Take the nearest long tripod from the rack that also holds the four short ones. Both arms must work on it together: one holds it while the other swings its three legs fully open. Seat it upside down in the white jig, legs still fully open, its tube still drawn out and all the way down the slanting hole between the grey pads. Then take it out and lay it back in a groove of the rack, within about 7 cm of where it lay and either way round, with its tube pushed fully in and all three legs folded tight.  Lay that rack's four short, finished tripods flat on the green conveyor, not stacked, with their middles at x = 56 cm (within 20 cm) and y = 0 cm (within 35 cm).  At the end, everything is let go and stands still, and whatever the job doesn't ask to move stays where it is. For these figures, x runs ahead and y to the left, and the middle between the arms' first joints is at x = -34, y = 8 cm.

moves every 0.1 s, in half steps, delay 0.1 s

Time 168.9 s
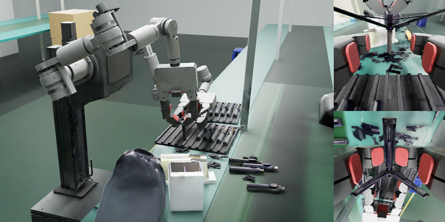C520 R511667665510599511402508518002e447567610 L519678694469519407406510533106e492671824

R501492502 L494500489492500503500
R501494502 L497500491494500502500
R501494502 L498500490494498500500
R501494502 L498500490494498500500
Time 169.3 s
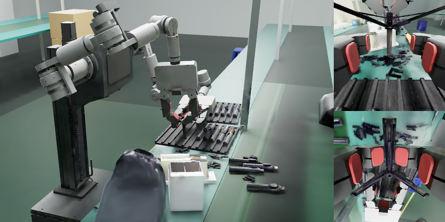C520 R511665666510599511402508518002e447566611 L518678692469514406406510532106e490672822

R500496500 L497500491494498500500
R500496500 L497498491494500500500
L497500492494500502500
R500498500 L499500496
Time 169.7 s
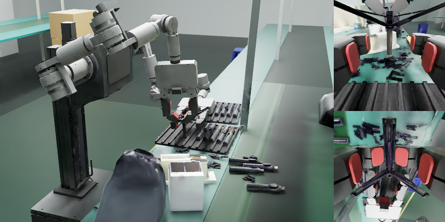C520 R511664666510599511402508518002e446566612 L518678690470509405405512530106e487673821

L499498496
R501498502 L498500494497498499500
L498500494496498500500
L498500494
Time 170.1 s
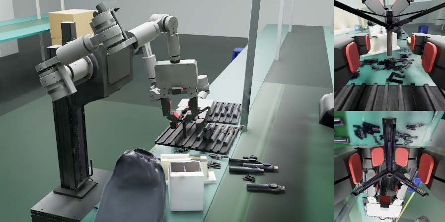C520 R511664666510599511402508518002e446566612 L517678689471507405405512530106e486674820

L498500494496500501500
L499500496
L499500496
L499500496498500501500
